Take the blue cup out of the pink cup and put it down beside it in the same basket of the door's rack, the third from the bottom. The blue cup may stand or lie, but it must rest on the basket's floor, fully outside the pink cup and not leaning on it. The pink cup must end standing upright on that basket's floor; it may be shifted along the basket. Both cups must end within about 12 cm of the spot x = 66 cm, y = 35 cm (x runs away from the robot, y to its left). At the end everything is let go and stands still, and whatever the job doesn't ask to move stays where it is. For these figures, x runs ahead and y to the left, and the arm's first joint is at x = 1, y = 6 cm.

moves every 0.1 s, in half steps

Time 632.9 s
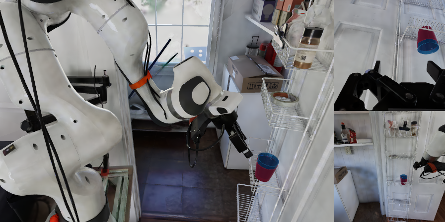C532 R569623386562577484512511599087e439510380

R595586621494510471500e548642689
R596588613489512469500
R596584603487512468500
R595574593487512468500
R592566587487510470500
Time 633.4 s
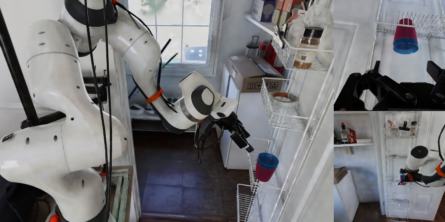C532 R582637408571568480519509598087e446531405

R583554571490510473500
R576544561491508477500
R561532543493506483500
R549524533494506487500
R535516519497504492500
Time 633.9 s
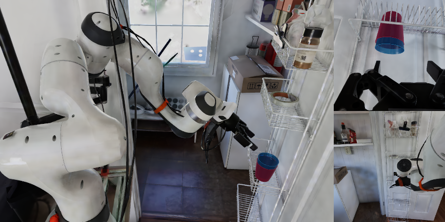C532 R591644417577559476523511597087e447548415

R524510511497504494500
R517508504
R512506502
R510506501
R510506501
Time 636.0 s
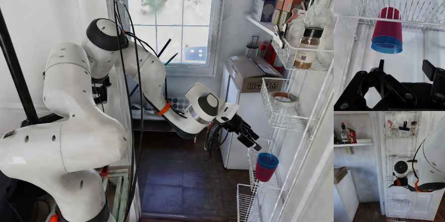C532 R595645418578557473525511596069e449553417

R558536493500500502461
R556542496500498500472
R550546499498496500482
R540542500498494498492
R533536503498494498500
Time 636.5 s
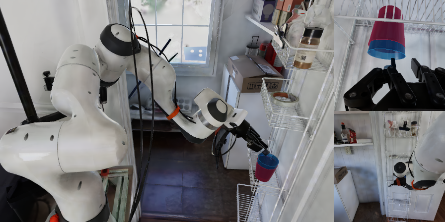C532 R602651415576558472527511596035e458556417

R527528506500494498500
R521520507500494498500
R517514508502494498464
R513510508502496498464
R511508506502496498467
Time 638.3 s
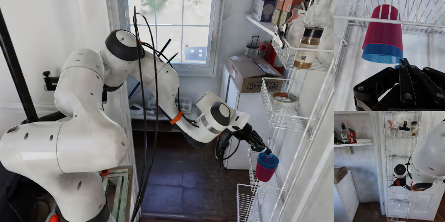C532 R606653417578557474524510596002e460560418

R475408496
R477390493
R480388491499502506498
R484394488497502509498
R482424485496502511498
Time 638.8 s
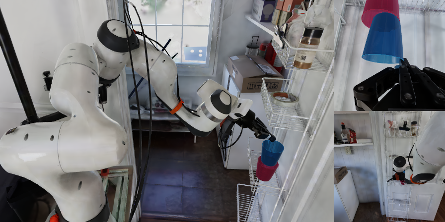C532 R608637419580555476524507597002e457553416

R477452481496502511498
R473476480493502509498
R473486480493502509498
R473490480493500507498
R473488482493500507498
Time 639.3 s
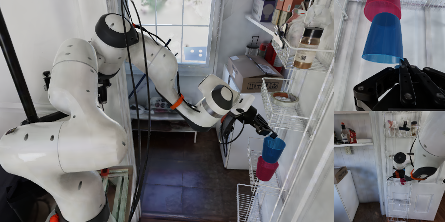C532 R607635418579556475524508597002e457548415

R476486485495500507498
R482486490497502505498
R489488496
R498494498
hold
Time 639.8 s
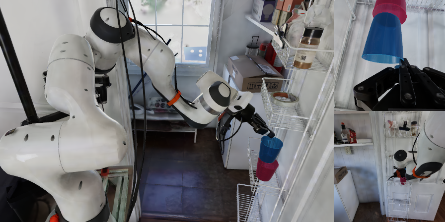C532 R604633416577558474525511596002e455544413

R506502499
R506504501
R506502501
R507502503
R507502503
R507502503
R507502503
R507502503
R507502503
R507502503
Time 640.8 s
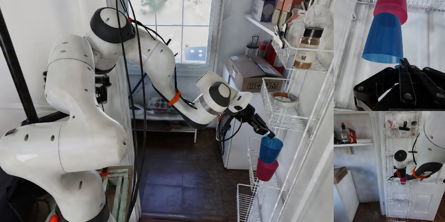C532 R604633416577558473524512596002e455545413

R512500528
R520500552
R526502577
R528504591
R527506583
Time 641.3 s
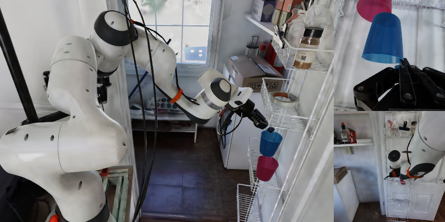C532 R607632426578557474524512596002e458547414

R526518581
R528530581
R528540581
R524562563
R519578546
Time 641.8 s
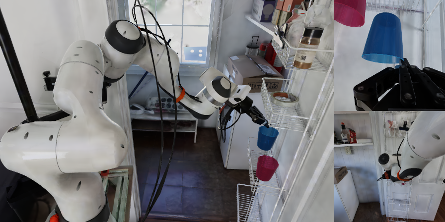C532 R611638440578557474523512596002e463554416

R514578528
R511574517
R508562511
R506548511
R506536511
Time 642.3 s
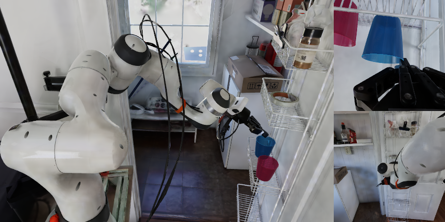C532 R612652441578556472524513596002e466564418

R504526512
R504520512506500501498
R502518512506500501498
R502516512506500501498e502516502
R502516512506500501498
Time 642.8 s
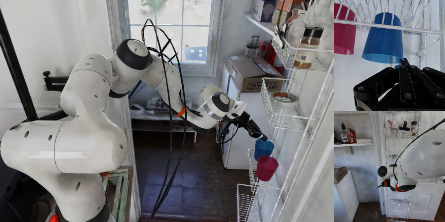C532 R612656441578556472525513596002e467567418

R502514514506498501498
R502512514
R502506512
R502504512
R502504512
R502504512
R502504512
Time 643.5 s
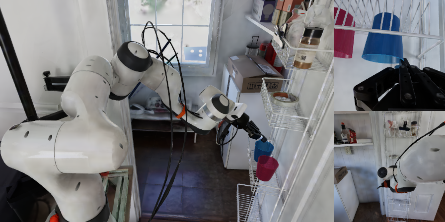C532 R612658441578556472525513596002e467569418

R502504512
R501504510
R499504510
R499504510
R498502510
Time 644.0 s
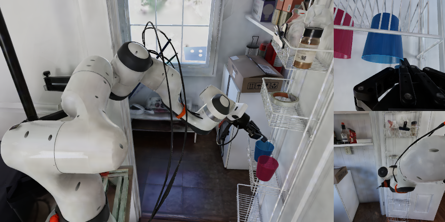C532 R612658441578557473525512596002e467569418

R497502509
R497502509
R497502507
R497502507
R497502505
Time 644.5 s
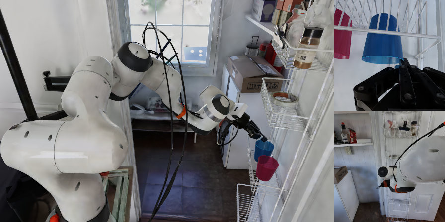C532 R613658442578557474524511596002e467569418

R496502503
hold
hold
hold
hold
R498500498500502500528
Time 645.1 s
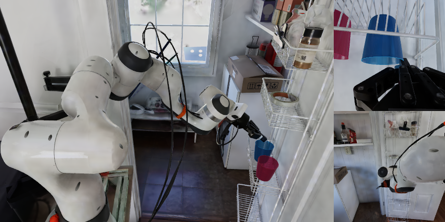C532 R612659443578557475524511597003e467569418

R498500498500502500528
R499498496500502500526
R506490487498502498516
R510484482498504498506
R510484482
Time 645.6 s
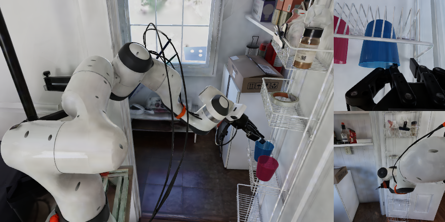C532 R612660444577558475523510597030e467570418

R506486487
R503488491
R497492496
R495496497
R494498499
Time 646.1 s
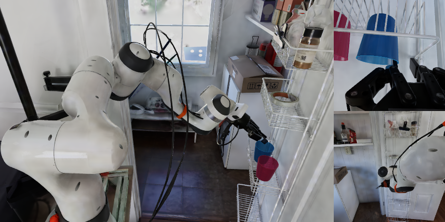C532 R613659442577558474525510596030e468569418

R494498501
R486486504498500500540
R479476505498500500540
R467458507498498500540
R452446505498498500540
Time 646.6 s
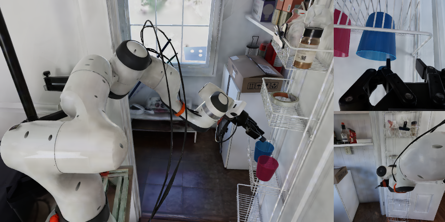C532 R611655444578557474525510596057e465567419

R436432505498500500535
R422424506498500502525
R422430504498500502516
R425438501499500504506
R448462494
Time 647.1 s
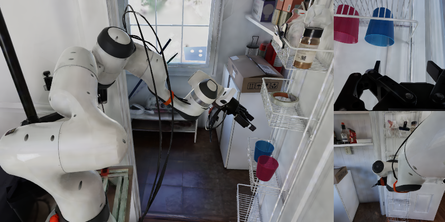C532 R599642448578557474525510596087e454558418

R470482488
R488494486
R498500486
R500500488
R499500494
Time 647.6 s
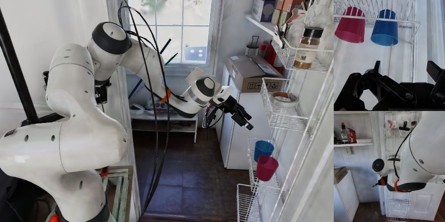C532 R596641446577557473526511596087e451555417

hold
R501498504
R501498506
R501500504
hold
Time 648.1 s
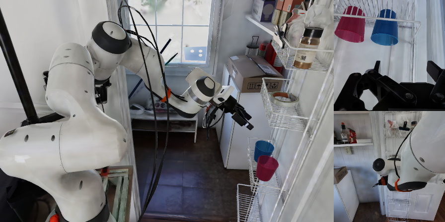C532 R596641446577558474525511596087e451554417

hold
hold
hold
hold
hold
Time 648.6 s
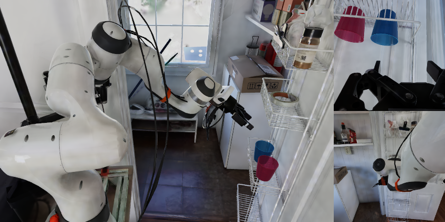C532 R596641446577558474524511596087e451554417

hold
hold
hold
hold
hold
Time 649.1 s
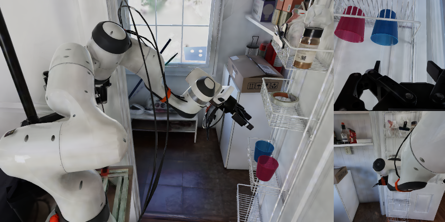C532 R596641446577558474524511596087e451554417

hold
hold
hold
hold
hold
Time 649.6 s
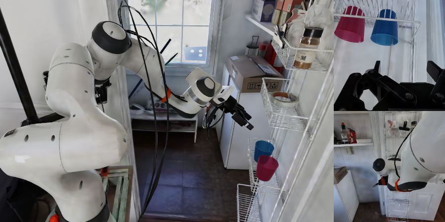C532 R596641446577558474524511596087e451554417

done
